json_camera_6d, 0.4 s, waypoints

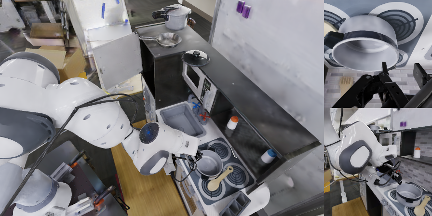R 159 188 794, 59 33 74, -36 -71 60, 46. Camera 816, 0 -66 -75
{"arm": {"position": [0.159, 0.188, 0.794], "rotation": [-0.725, 0.621, 0.297, -0.362, -0.711, 0.603], "gripper": 0.046}}

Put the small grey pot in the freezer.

{"arm": {"position": [0.189, 0.205, 0.834], "rotation": [-0.668, 0.673, 0.319, -0.407, -0.689, 0.600], "gripper": 0.045}}
